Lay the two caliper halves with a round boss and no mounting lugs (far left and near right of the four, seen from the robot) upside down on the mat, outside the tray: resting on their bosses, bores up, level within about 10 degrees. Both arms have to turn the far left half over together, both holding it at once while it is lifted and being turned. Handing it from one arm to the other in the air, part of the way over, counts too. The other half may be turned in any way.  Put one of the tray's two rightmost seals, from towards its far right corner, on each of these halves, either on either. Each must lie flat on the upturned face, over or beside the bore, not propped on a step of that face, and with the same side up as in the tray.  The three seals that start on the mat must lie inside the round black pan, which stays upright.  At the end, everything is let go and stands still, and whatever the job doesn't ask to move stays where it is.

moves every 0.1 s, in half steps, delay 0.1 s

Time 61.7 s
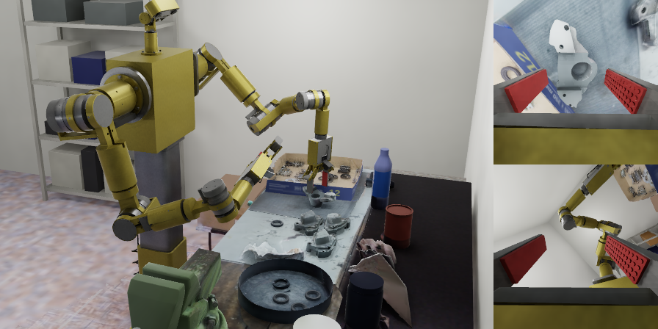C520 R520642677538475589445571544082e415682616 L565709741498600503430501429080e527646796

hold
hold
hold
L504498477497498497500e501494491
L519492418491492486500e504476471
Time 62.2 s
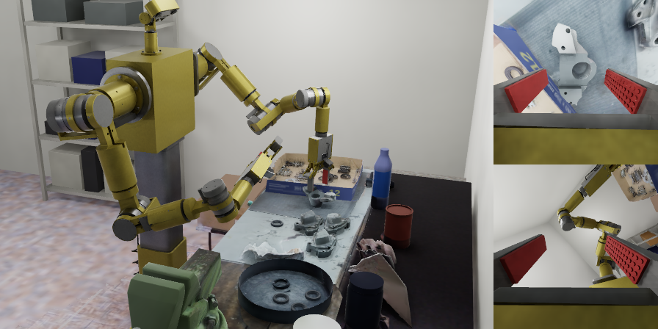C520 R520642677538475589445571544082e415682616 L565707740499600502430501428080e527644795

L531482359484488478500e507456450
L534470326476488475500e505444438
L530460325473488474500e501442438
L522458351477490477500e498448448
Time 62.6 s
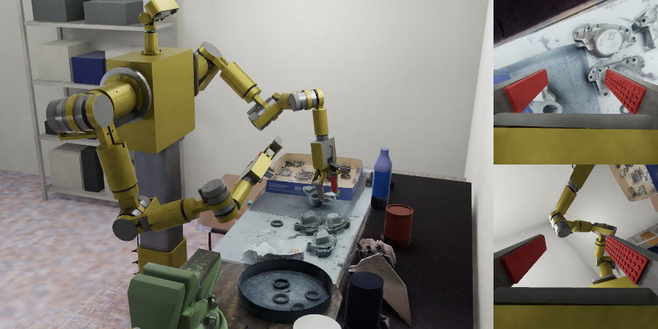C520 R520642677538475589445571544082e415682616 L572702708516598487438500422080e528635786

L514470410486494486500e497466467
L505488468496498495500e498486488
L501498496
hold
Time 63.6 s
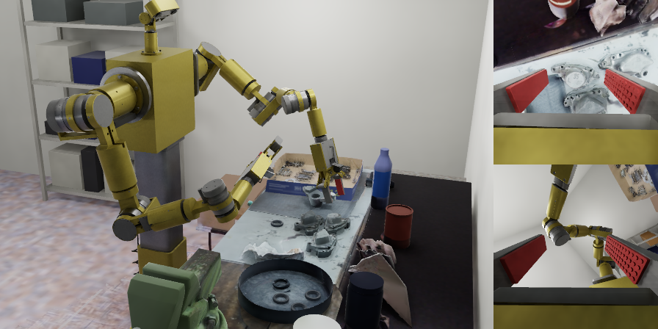C520 R520642677538475589445571544082e415682616 L575698691525594479441498419075e527629779

L499526503e483532495
L498526501e483534494
L495526498
L500524500
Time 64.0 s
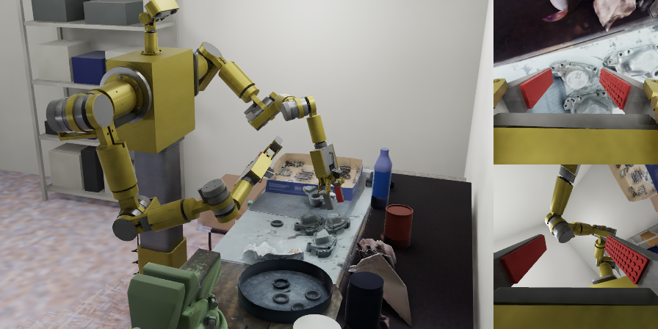C520 R520642677538475589445571544082e415682616 L575703691526595480442498419069e525634778

L501524502500498500500
L499524503
L498524501
L500524500e486522497
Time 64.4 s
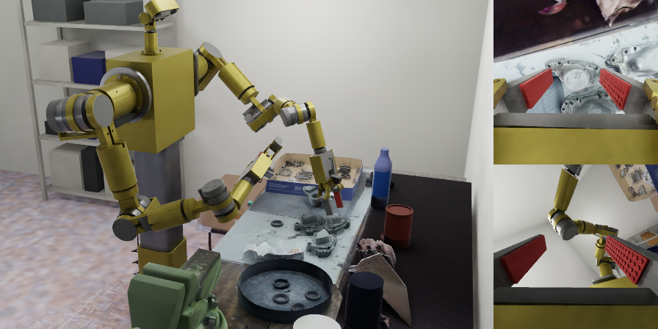C520 R520642677538475589445571544082e415682616 L575708691526594479442498418069e524637778

L500524500e485522495
L495520498
L498514501
L500506500500500500460
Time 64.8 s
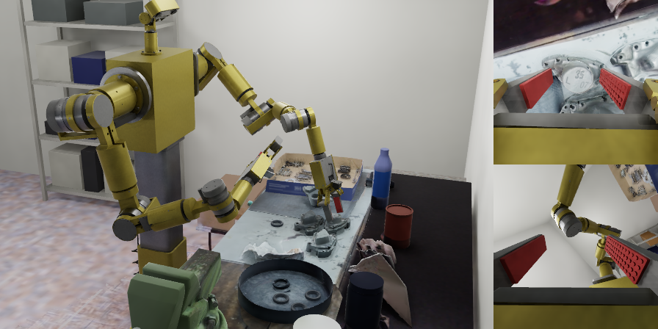C520 R520642677538475589445571544082e415682616 L575713692526594480443498418069e522640778

L500500500500500500460
L500500500500500500460
L500500500500500500460
L499500498500500500460
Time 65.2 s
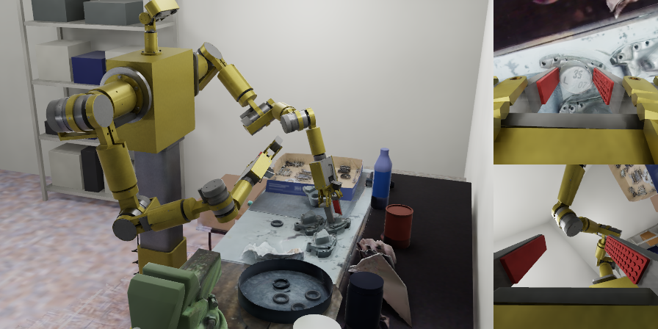C520 R520642677538475589445571544082e415682616 L575713691526594480443498418051e522640778

L500500500500500500460
L500488500
L500476500
L500472500
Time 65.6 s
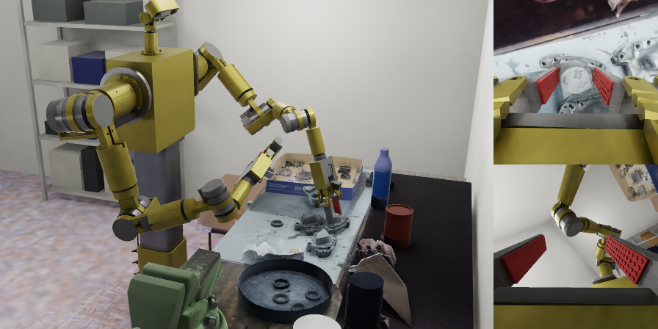C520 R520642677538475589445571544082e415682616 L574713692525595480443498418051e522640778

L501470497
L501472497
L502472499
L501470497
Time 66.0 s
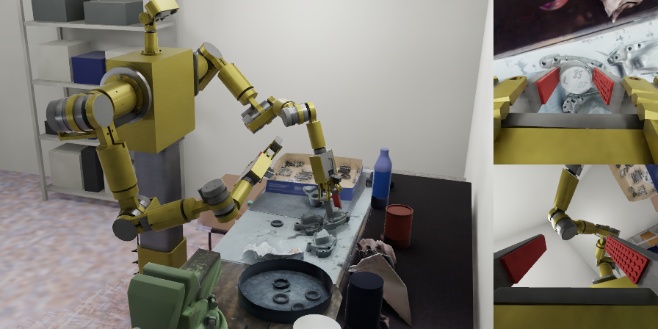C520 R520642677538475589445571544082e415682616 L574708693525595481443499418051e523638778

L501470497
L499470498
L499472498
L501484497
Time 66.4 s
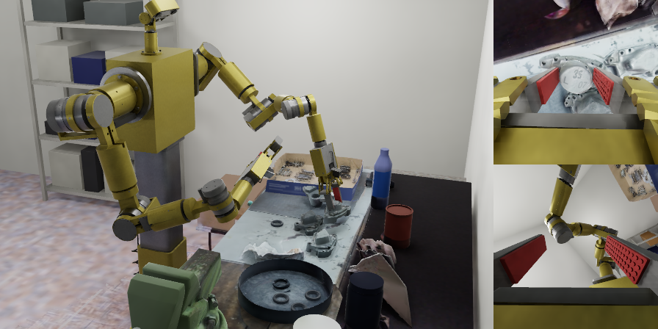C520 R520642677538475589445571544082e415682616 L574701693525595481443499418051e524635777

L502494499
hold
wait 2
L499498498497496503490e500500500
L501498497491484512490e503496501
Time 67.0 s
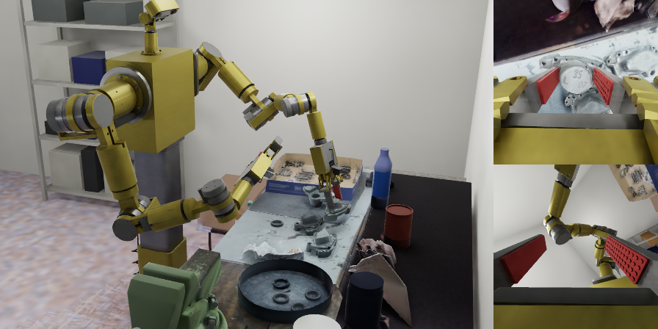C520 R520642677538475589445571544082e415682616 L574700692525595480443498418051e524634777

L502494493483468523490e504490501
L500488487476454534490e505488502
L497480480470444545490e504484501
L492470467465438555490e505482502
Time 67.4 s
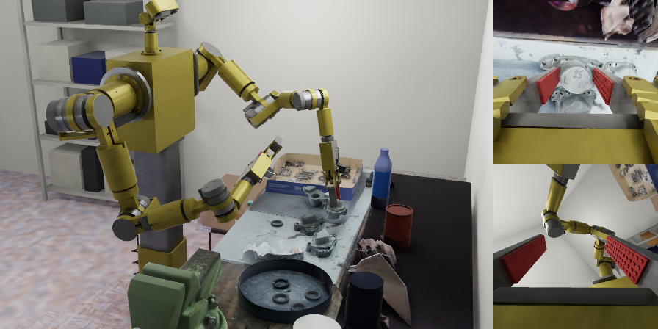C520 R520642677538475589445571544082e415682616 L574698690511595472472475407051e525632777

L485458454463434562490e506478500
L480442446462432571490e504480501
L477428438462434576490e504480499
L480414433463440580490e501482497
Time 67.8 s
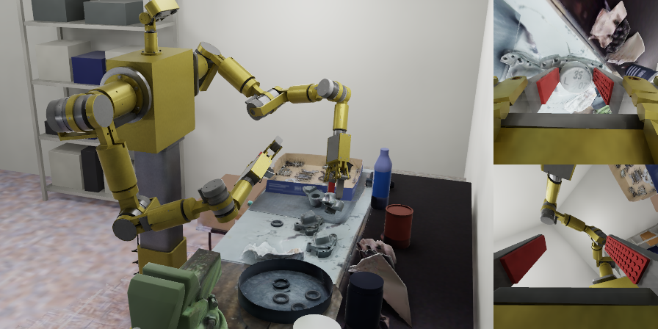C520 R520642677538475589445571544082e415682616 L570688680487582445540454421051e526628777

L480406433465448579490e500478494
L483398436468454576490e499486496
L489404447472466570490e499484496
L493414458474474558490e501480496
